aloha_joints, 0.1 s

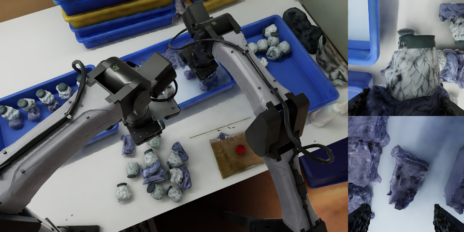R joints 25 149 146 -72 0 76, 502 -71 66, 22 11 -97, -75 -61 -24, 62. L joints -41 109 100 -80 -1 21, 276 80 147, 2 1 -100, -88 -47 -2, 57. Camera 103 2 702, 35 -1 -94, -2 -100 0
[-0.710, 1.902, 1.743, -1.398, -0.016, 0.359, 0.61, 0.439, 2.602, 2.550, -1.261, -0.008, 1.329, 0.66]

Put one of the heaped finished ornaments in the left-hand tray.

[-0.601, 1.776, 1.639, -1.438, 0.000, 0.443, 0.54, 0.485, 2.475, 2.526, -1.351, -0.010, 1.231, 0.66]
